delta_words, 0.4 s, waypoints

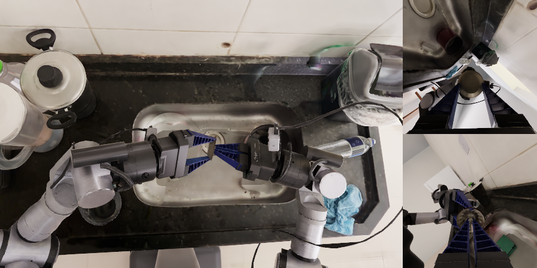R 106 668 93, -96 -8 28, 18 59 78, 10. L 95 664 92, 88 39 26, 9 -68 73, 53. Camera 1004, 11 98 19, 99 -11 0

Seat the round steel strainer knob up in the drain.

R left 1 down 1 away 1 tipaway 0 close 10 L right 1 tipaway 0 open 32
